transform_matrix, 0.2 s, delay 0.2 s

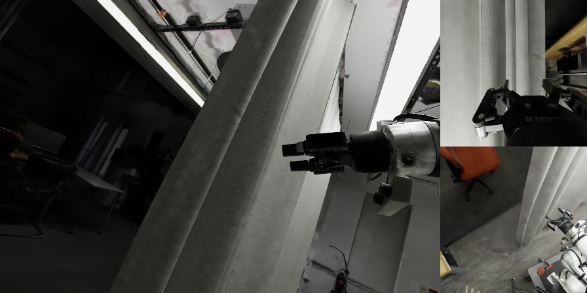R 429 41 580, 92 14 -37, -14 99 2, 87. Camera 247 456 462, 64 -74 20, -74 -54 39
matrix: -0.372 -0.141 0.917 0.429 -0.033 0.990 0.139 0.041 -0.927 0.022 -0.373 0.580; gripper: 0.087

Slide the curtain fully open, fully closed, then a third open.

matrix: -0.414 -0.134 0.900 0.411 -0.051 0.991 0.124 0.039 -0.909 0.005 -0.417 0.561; gripper: 0.088
